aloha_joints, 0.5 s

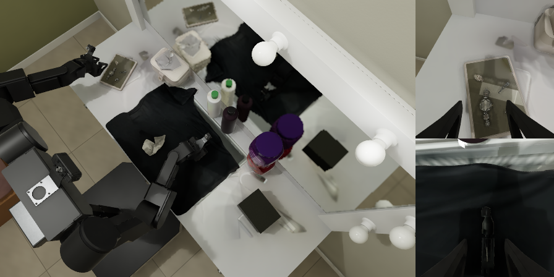R joints -23 0 27 -72 -7 -31 64, 516 -99 14, 49 -6 -87, -9 -100 1, 44. L joints -3 -68 -18 95 73 25 -23, 408 532 132, 72 19 -67, 25 -97 -1, 52. Camera 301 -384 1367, 19 22 -96, 75 -66 0
[-0.055, -1.189, -0.309, 1.655, 1.279, 0.434, -0.400, 0.52, -0.400, -0.007, 0.470, -1.264, -0.122, -0.536, 1.124, 0.44]

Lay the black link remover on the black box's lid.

[-0.055, -1.189, -0.309, 1.655, 1.279, 0.434, -0.400, 0.52, -0.406, 0.001, 0.483, -1.249, -0.154, -0.548, 1.095, 0.03]
